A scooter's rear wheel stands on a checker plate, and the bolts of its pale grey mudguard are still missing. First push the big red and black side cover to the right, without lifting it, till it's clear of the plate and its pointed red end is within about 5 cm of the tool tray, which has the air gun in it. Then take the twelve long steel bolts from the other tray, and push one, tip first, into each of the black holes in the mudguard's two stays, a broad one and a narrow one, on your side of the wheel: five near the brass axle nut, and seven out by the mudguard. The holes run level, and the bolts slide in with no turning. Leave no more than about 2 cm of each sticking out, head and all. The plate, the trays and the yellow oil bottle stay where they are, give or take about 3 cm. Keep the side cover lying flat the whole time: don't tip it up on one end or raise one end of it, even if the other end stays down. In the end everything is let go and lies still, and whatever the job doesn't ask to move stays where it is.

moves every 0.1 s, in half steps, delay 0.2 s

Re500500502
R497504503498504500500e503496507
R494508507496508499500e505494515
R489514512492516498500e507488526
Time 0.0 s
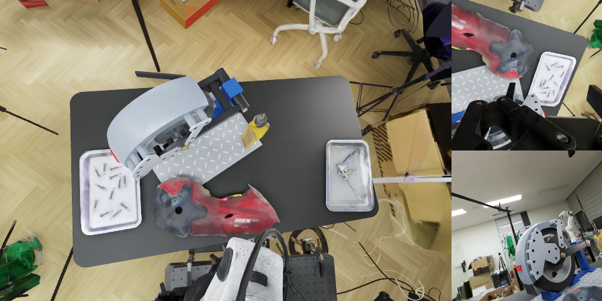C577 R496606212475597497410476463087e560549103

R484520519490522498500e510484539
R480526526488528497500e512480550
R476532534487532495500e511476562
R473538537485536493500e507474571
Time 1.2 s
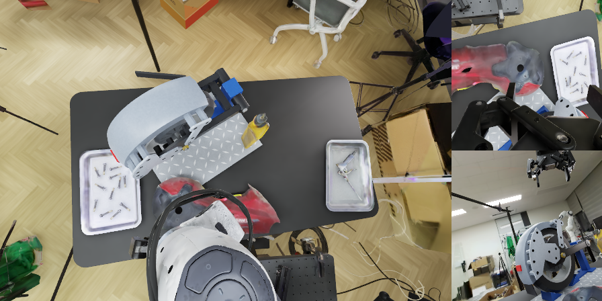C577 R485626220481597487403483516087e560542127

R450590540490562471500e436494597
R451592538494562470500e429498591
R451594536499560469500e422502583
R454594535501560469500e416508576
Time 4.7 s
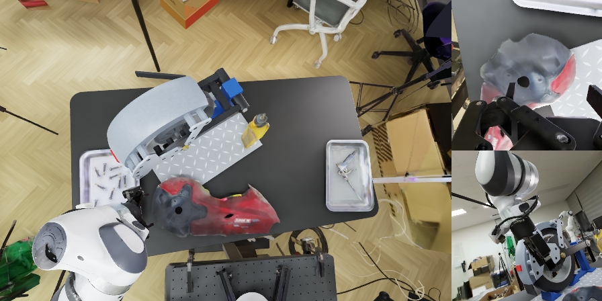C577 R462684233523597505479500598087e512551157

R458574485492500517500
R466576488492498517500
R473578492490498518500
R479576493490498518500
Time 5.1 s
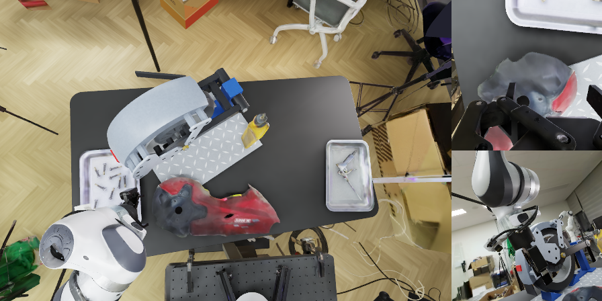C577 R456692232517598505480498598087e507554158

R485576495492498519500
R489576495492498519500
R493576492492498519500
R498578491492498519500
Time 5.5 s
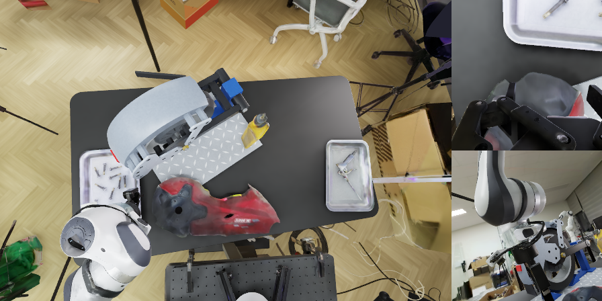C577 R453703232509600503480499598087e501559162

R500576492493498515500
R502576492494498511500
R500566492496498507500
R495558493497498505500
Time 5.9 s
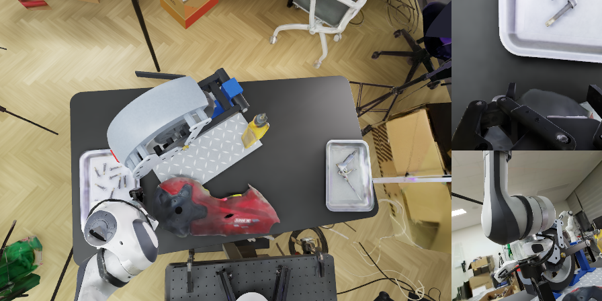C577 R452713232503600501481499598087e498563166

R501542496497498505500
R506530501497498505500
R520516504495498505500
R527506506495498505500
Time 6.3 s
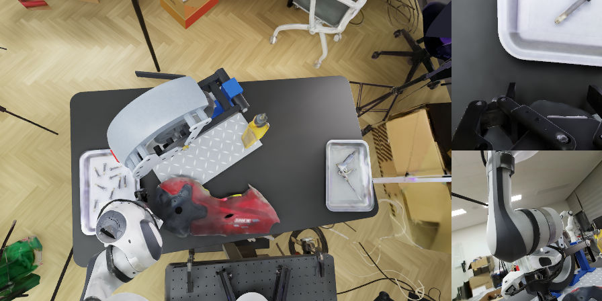C577 R454723231502600502480499598087e495568170

R533498497495496505500
R540494486497494505500
R551492474497492505500
R565490465495490505500
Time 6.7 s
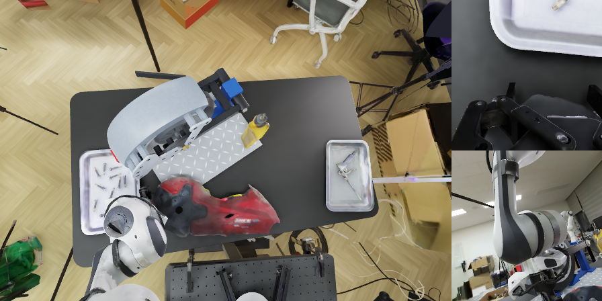C577 R457725233502600501480499598087e495569172

R576486461495490505500
R582484461493490503500
R586484461493490503500
R584484461495490503500
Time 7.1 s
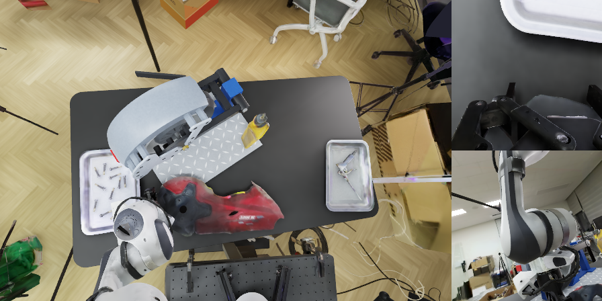C577 R461725232501600502477498597087e497568173

R584484461495492503500
R584484461495492503500
R582484463495492503500
R583484465495494503500
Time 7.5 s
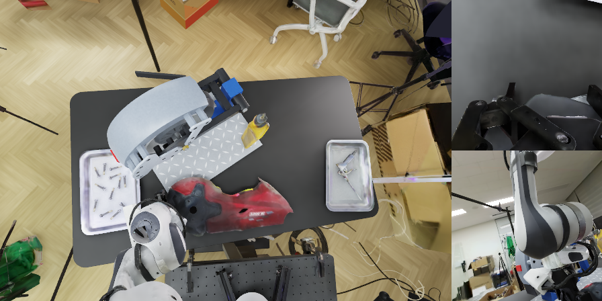C577 R470725229501600502473499596087e501566175

R583484467495494503500
R584484469495494503500
R582484471495494503500
R584484473495494503500
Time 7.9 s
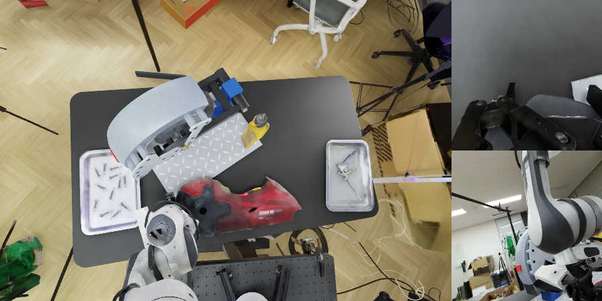C577 R481725227501600501469499595087e506563177

R585484476495496503500
R585484476
R585484477498496502500
R580484481
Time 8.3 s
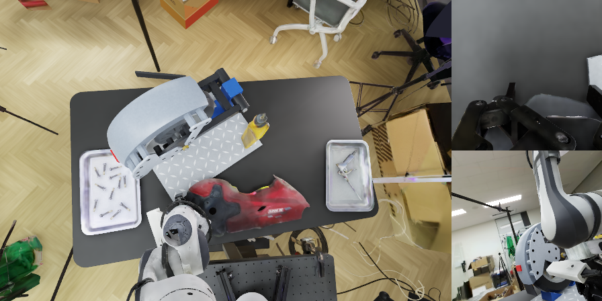C577 R490725226501600500467500594087e511562180

R562484481
R557484482
R553484483
R554484485
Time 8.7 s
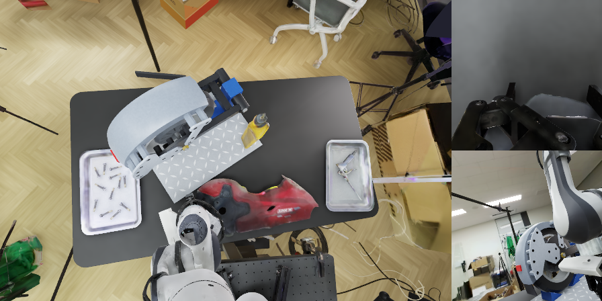C577 R499725226501600500466500594087e515560182

R547486484
R544486485
R540486484
R540486486
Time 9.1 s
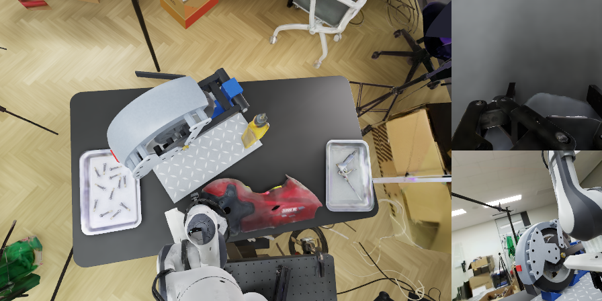C577 R503725227501600500466500594087e518560184

R542486487
R542488487
R544488487
R540488486
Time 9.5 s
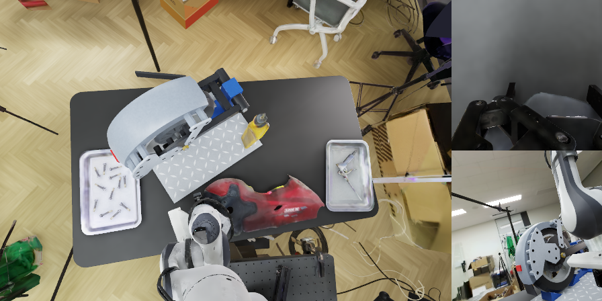C577 R505725227500600500466500594087e520560184

R534490485
R528490484
R524490483
R524490483
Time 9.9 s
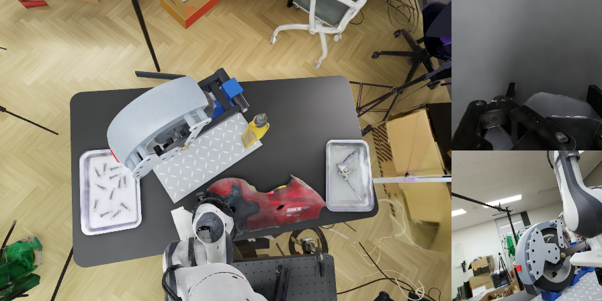C577 R508724227500600500467500594087e521559185

R524490483
R522490484
R513488488
R503490495
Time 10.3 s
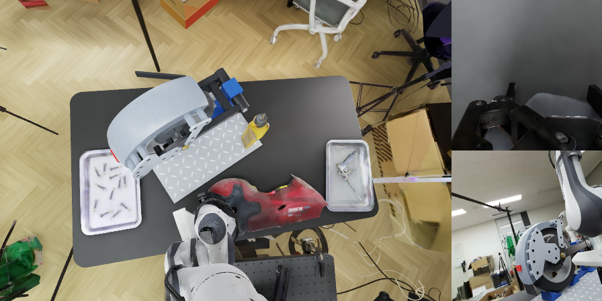C577 R510724226500600500465500594087e522559185

R494492499
R491496502
R491498504
R491500504
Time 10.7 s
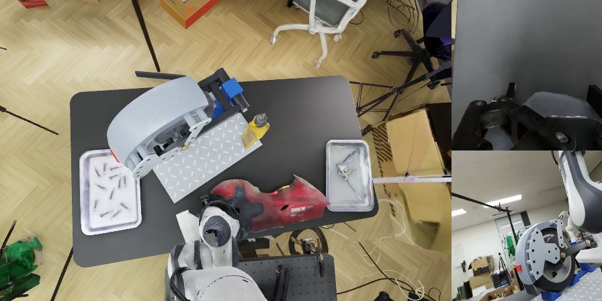C577 R512723225500600499465501594087e524558184

R493502503
R494504501
R494504501
R493504503
R495504503
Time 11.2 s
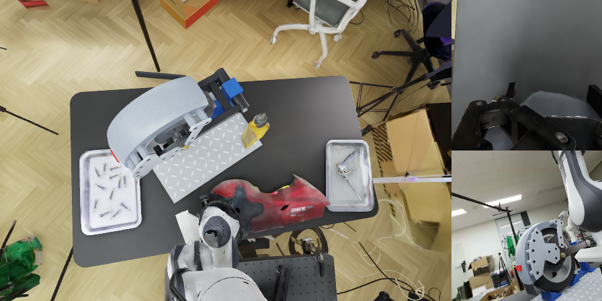C577 R511723225500600500464500593087e524557184

R495504503
R497504503
R498504502
R498504500
R498504500
R498504498
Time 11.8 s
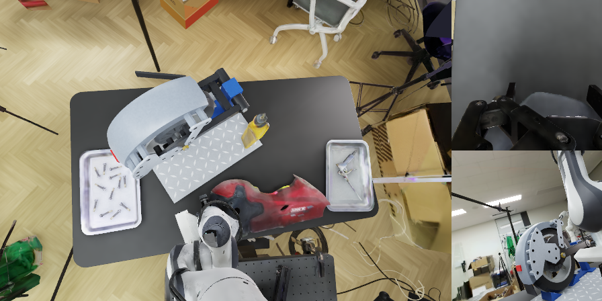C577 R511722225500600500465500594087e524557183

R500504498
R502504498
R502504500
hold
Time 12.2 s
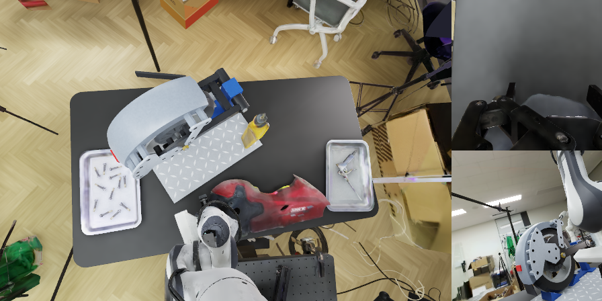C577 R510723225500600500465500594087e524557183

hold
hold
hold
hold
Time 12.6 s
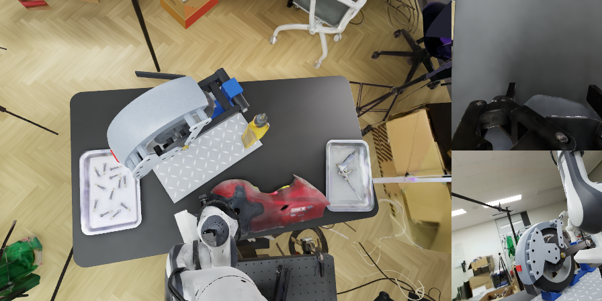C577 R510723225500600499465500594087e523558184

R475498491
R449498481
R424492471
R413486467
R419466468
R428448472
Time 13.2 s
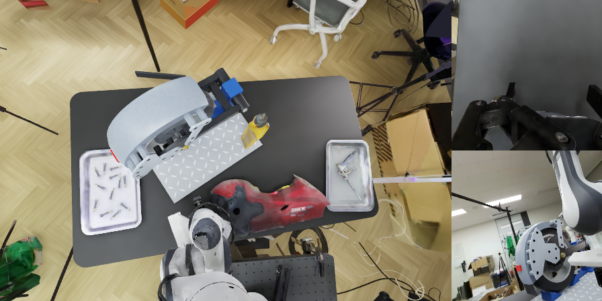C577 R503723223500600499465501594087e520558181

R439426479502498502461
R445410482502498502461
R445406488500498502464
R445406490500498502473
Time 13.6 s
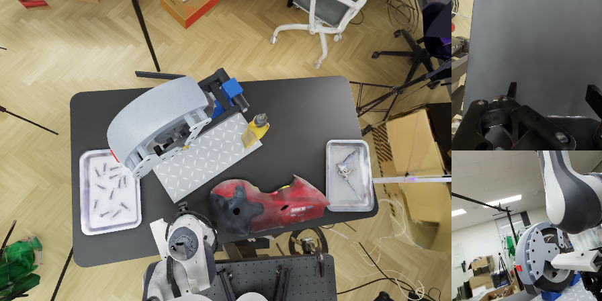C577 R493720219501600499464501593085e514556174

R438416495500496502482
R434424502500496502491
R430436511
R426444519
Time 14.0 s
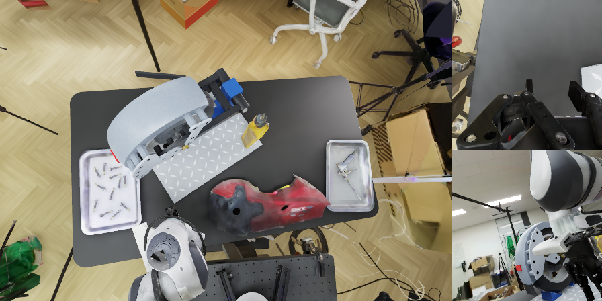C577 R482707218500600499463501593049e518550163

R424456529
R423464534502496500500
R423476543
R422488547
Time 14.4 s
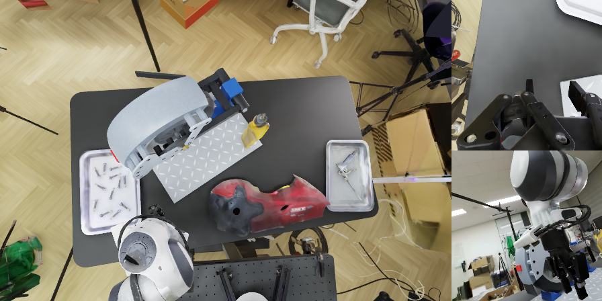C577 R470699221499600499462501593048e519548160

R421500552501496496500
R418508556
R416516557
R415520559500496498500
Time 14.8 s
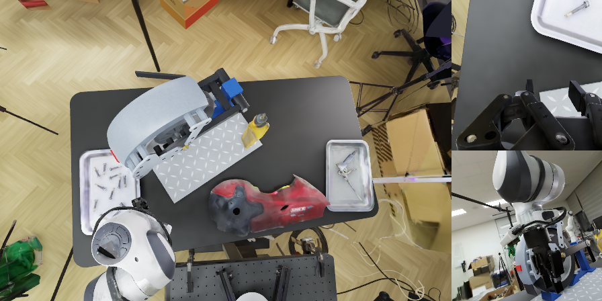C577 R459695227498600499461500592048e515550161

R415524559
R415526559
R415528561498498500500
R417530564
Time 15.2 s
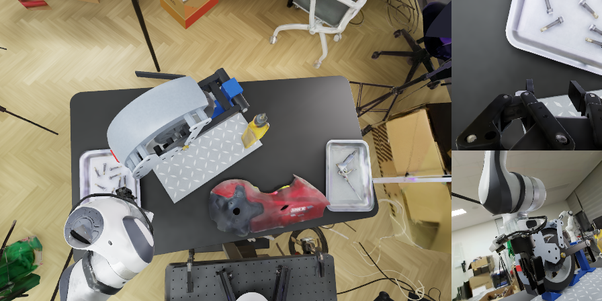C577 R448696235500600501459499591048e507556165

R418532566498498502500
R418534566498498502500
R418536568
R418536566496496501500
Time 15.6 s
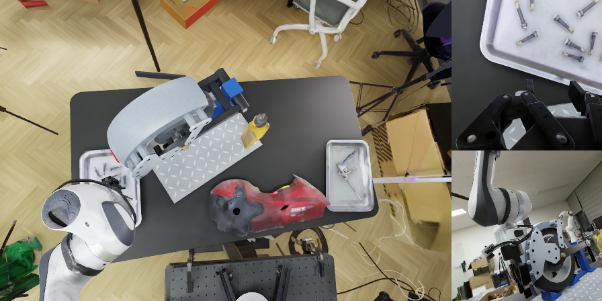C577 R437698243500600501458499591048e500563170

R436530550
R441528546
R448526542
R450522540
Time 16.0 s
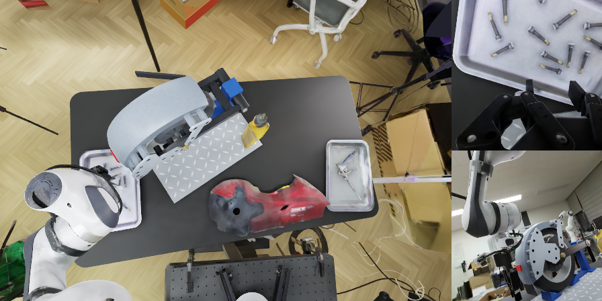C577 R428701251501600501457500590048e494571174

R458520534
R463522527
R469524522
R474524517
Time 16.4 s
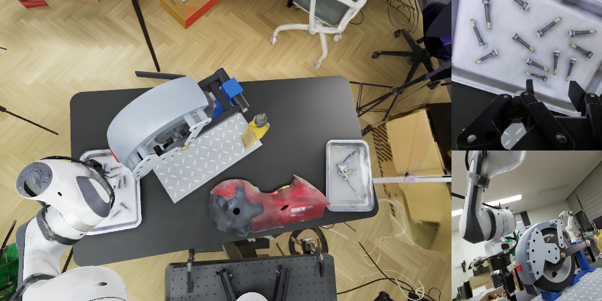C577 R422704256502600501456500590048e491579178

R476524515
R479522514
R481522514
R481520514
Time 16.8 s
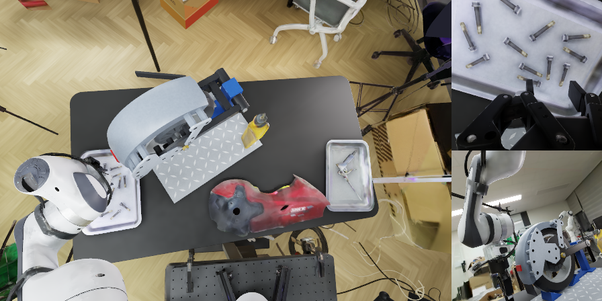C577 R419706258502600501456500590048e489583179

R483518511
R486512507
R489510504
R491506502
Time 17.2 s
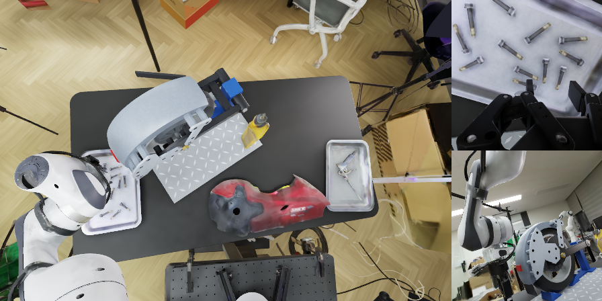C577 R417708260502600501456500590048e488585181

R493506503
R493506503
R495506503
R498504502
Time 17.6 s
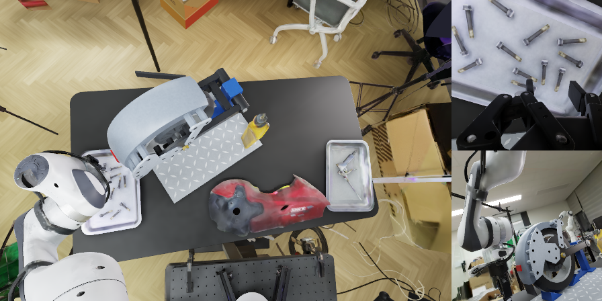C577 R417708260501600500456500590048e488586181

hold
hold
hold
hold
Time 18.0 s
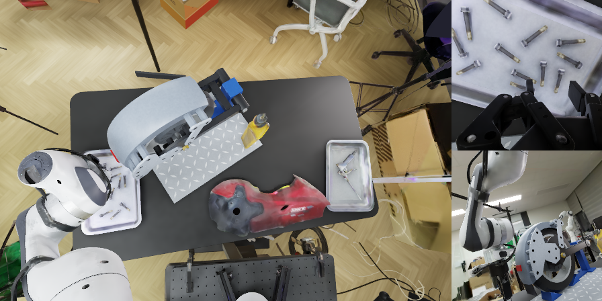C577 R416709260500600499457501590048e488587182

hold
hold
hold
R495518495502498500475
R488538489502498500475
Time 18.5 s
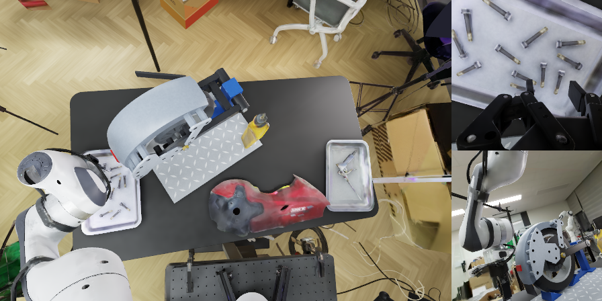C577 R416709260500600499457501590048e488587182

R484556488502498500477
R481564492502500500486
R480556500504500501495
R482548506
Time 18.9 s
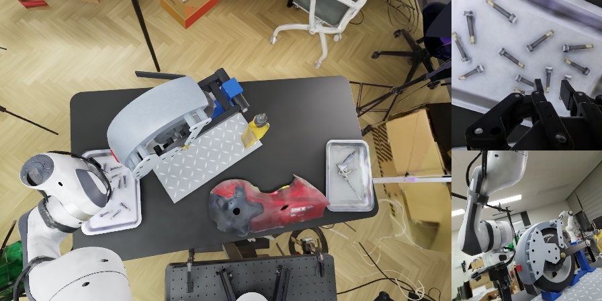C577 R416712258501600498456502590028e488588183

R483540511505502503500
R485532511505502503500
R488526510505502503500
R488522510505502503500
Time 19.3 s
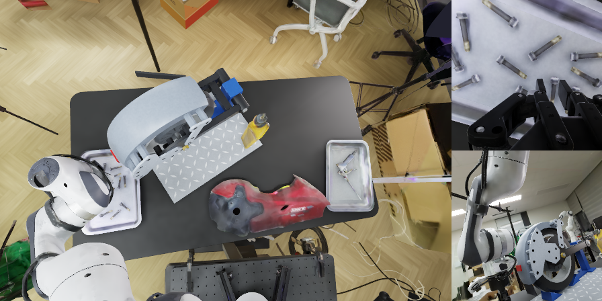C577 R415721257501600497456503590023e485594183

R488520508505502503500
R490516508505502503500
R490516508505502503500
R492516507505502503500
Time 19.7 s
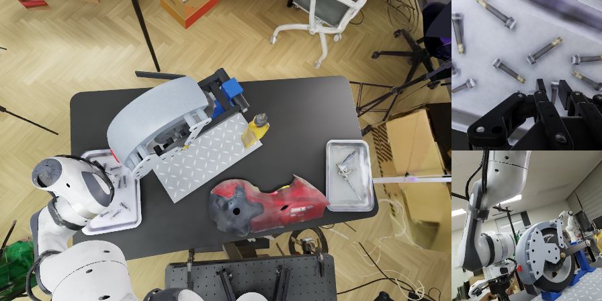C577 R414723257501600497456503590023e485596184

R493516505
R495516505
R493514505
R492512507
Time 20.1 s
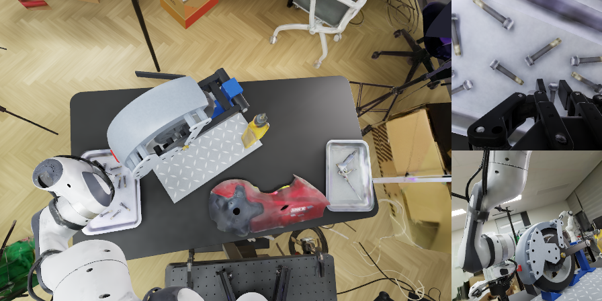C577 R414724257501600498456502590023e485597184

R490510506
R490508506
R492506507
R492504507
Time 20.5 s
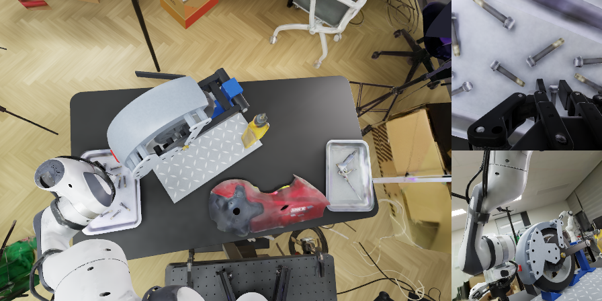C577 R414726257501600498456503590023e484598184

R492504508
R495504505
R497502503
hold
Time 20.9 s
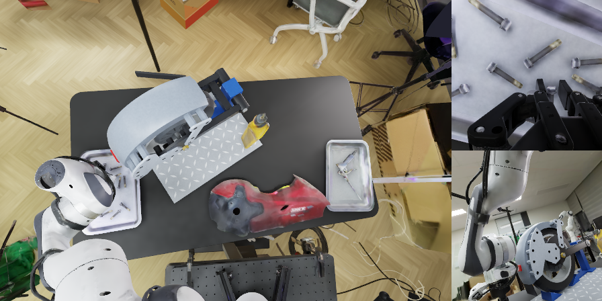C577 R414726258501600499456501590023e484598184

hold
hold
hold
R500502498500500500476
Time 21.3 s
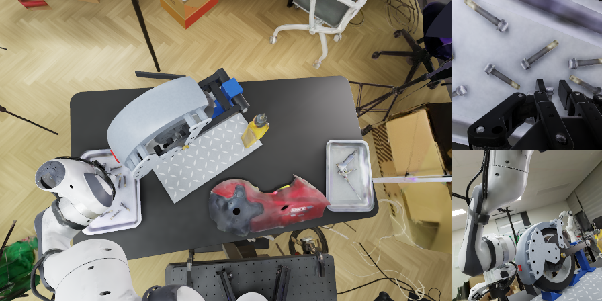C577 R413726258500600500456500590023e484599184

R500502498500500500476
R502502498500500500478
R503502495498500498487
R503502495498500498487
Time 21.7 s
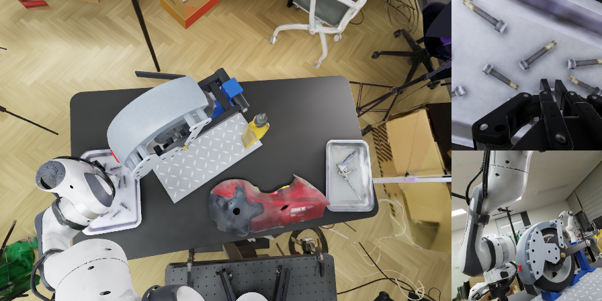C577 R413726259499600500456500590013e484599184

R503502495498500498487
R503502495
R503502495
R503502495
R503502495
R503502495
R503502495
R503502495
R503502497
R503502497
R503502497
R503502497
R503502497
R503502497
R503502497
R505474495
R505446495498496498490
R510422492498482498490
R514400493498468498490
R529396488499454496490
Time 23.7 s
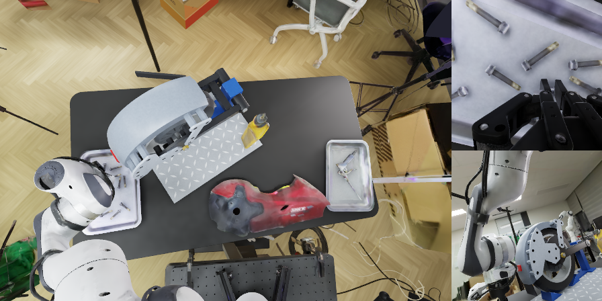C577 R413725258500600499456500590012e484598184

R544404479497446495490
R556420467497442495490
R564432461497440495490
R571440458497440495490
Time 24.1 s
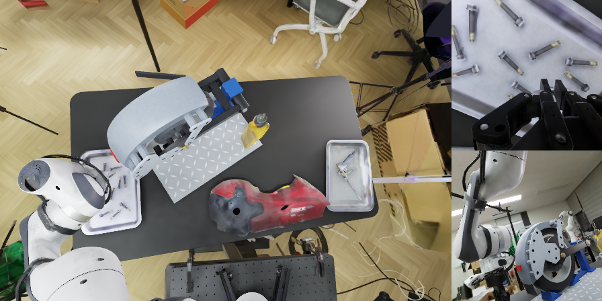C577 R413716257502600499442501582012e486592183

R572442460497440497490
R572442462498440498490
R571442466500438500490
R570442468502438500490
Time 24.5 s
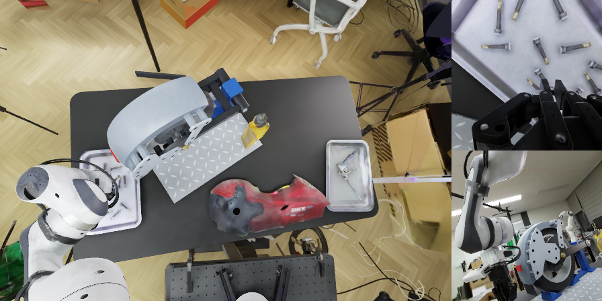C577 R420711251506600498422506563012e489583180

R570444468502438500490
R570444468502438500490
R570444468502438500490
R572444471502438500490
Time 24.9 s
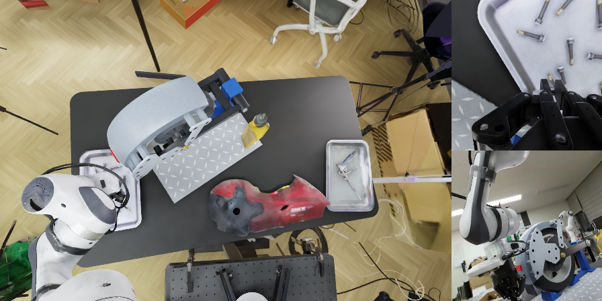C577 R429706246510599499407510535012e495574178

R571446473503438503490
R573446475503440503490
R573448475503440503490
R573448475504438501490
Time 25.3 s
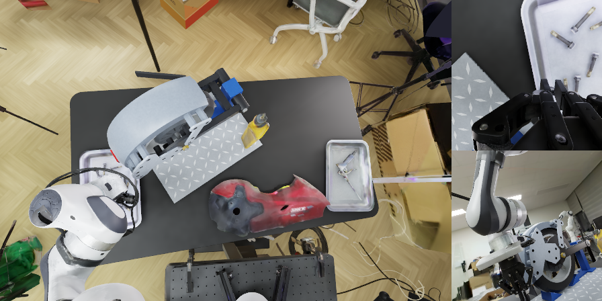C577 R437703242512599502401512511012e500567176

R573448477506438501490
R573450477505438503490
R573450477505438503490
R576450478505438503490
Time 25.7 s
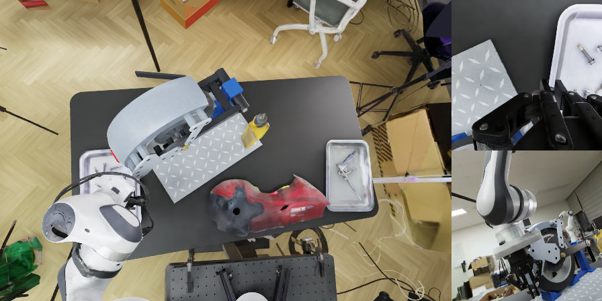C577 R447699238513599506403514480012e507559172

R579448476507440504490
R577446492505454505490
R575444504505466505490
R547450529505478505490
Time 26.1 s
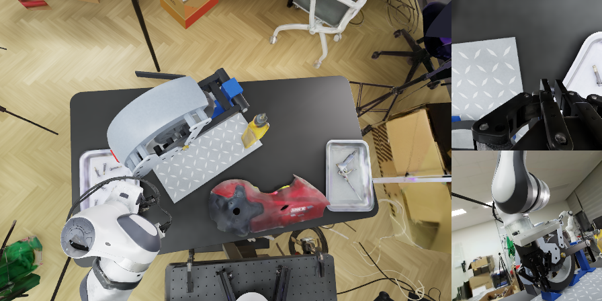C577 R457696235512599510412515455012e514554169

R521460544505486505490
R502470549505488505490
R492476547505490505490
R484480546503492503490
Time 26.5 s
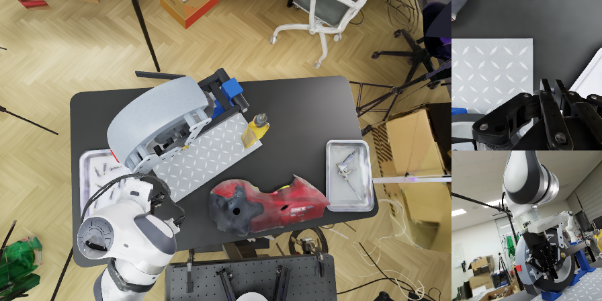C577 R463692238510599511416515448012e519551167

R482486543503494503490
R483490539502494502490
R488490534502494502490
R489490532500494502490
